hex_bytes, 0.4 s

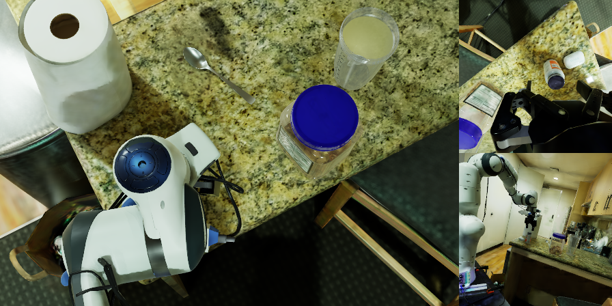R -87 1115 247, 4 99 15, -99 3 10, 88. Camera 1252, 0 96 27, 100 0 0

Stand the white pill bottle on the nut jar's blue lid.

7BD81A8167F37D57EE000
